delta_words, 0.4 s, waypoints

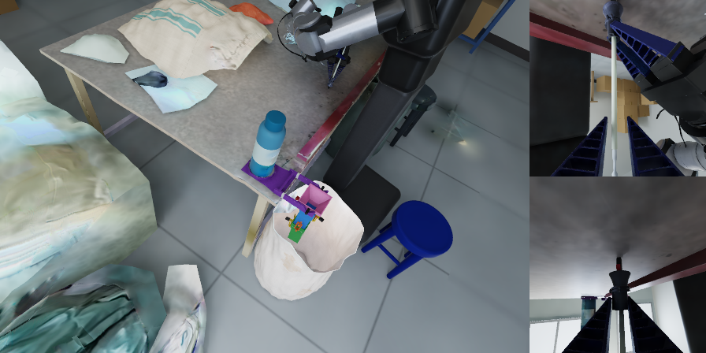R 459 806 1171, -15 68 -71, 97 -2 -22, 22. L 463 692 1169, 82 57 3, -3 -1 100, 27. Camera 868, 14 81 57, 99 -17 0

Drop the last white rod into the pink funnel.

R down 7 near 1 tipaway 0 close 22 L down 1 tipaway 0 open 1
